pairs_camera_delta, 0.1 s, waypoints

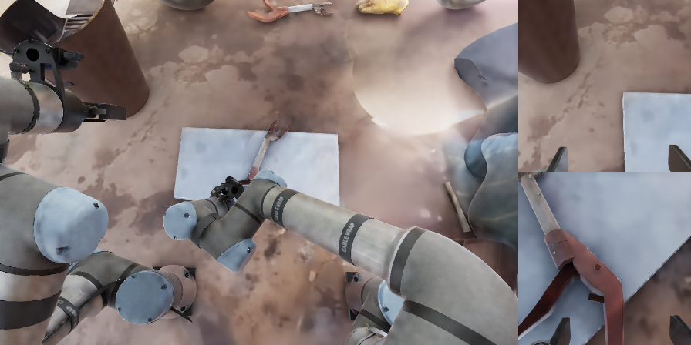R -47 97 851, 38 -1 92, 65 71 -26, 88. L -334 -123 580, 0 -15 99, 100 0 0, 88. Camera 920, -1 -34 -94

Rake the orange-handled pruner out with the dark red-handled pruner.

R: position x=-4 y=+2 z=+2 rotation rx=-0.1 ry=+0.0 rz=-0.1
